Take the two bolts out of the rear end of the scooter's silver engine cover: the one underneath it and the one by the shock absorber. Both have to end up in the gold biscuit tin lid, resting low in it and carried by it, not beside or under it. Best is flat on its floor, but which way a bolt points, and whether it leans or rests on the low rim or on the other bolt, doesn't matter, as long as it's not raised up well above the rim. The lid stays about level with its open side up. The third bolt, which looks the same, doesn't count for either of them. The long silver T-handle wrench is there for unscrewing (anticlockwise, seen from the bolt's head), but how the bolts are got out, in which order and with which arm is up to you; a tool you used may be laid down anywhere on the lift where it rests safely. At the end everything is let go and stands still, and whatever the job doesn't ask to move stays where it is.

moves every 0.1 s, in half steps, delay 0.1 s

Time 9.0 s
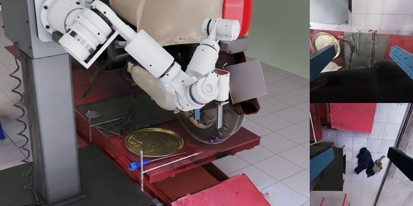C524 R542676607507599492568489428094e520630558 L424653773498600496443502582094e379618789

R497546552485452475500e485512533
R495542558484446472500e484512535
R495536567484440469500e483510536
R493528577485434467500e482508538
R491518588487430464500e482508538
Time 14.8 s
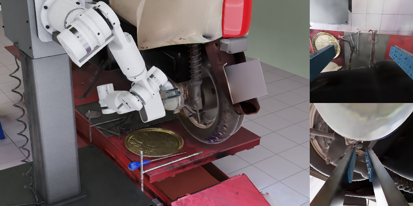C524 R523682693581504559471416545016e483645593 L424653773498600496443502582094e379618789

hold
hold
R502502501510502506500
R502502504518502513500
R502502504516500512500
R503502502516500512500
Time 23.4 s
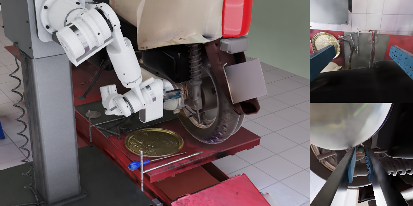C524 R525684695581503559500400505015e476649590 L424653773498600496443502582094e379618789

R498500499500500500490
hold
hold
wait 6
R502498501487500490500
R499498502474500482500
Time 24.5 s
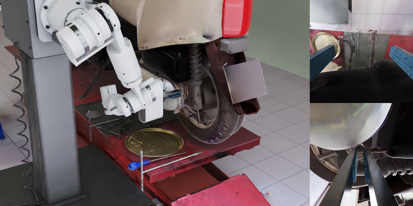C524 R525684695581503559499400507008e476649590 L424653773498600496443502582094e379618789

R500498500470500480500
R500498500471498478500
R500498500471498478500
R499498502470498480500
R499498502470498480500
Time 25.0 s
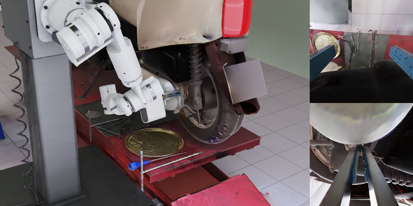C524 R525683695581504558477410537008e477648591 L424653773498600496443502582094e379618789

R498500499471500478500
R497500501471500478500
R497498501469498479500
R497498501470498480500
R497498501471498478500e495504497
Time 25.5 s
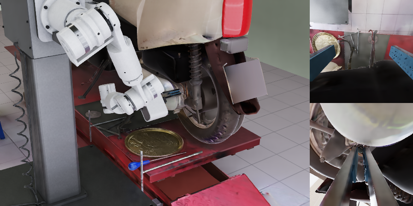C524 R524683695581504558462428558008e478647591 L424653773498600496443502582094e379618789

R499498502471498478500
R499500502470498480500
R497500501484500488500
R497500498
R491498495
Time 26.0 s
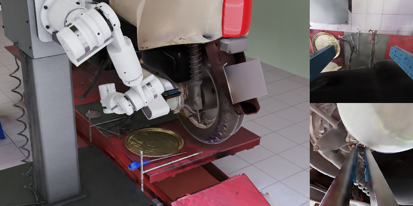C524 R524683695581504559451449571008e478648591 L424653773498600496443502582094e379618789

R488500493
R483500490
R479500488
R478500487
R476500485
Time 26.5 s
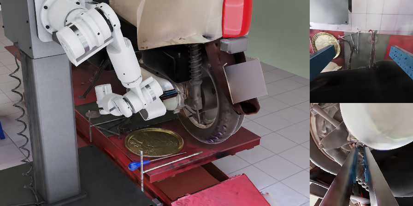C524 R520682693581504558451449571008e476649589 L424653773498600496443502582094e379618789

R486500492e488510486
R486500492e486510484
R483500490
R485502491
R487500490
